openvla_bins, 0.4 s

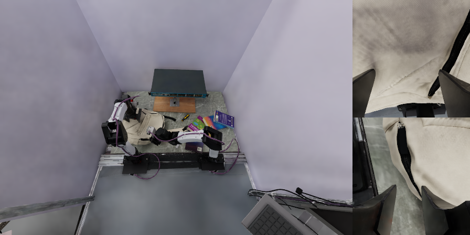R -189 177 894, -85 10 53, 24 -82 53, 35. L -360 27 960, 2 37 93, 100 4 -4, 88. Camera 975, 3 -51 -86

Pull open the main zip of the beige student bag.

118 131 137 127 128 127 98 128 128 128 128 128 128 255
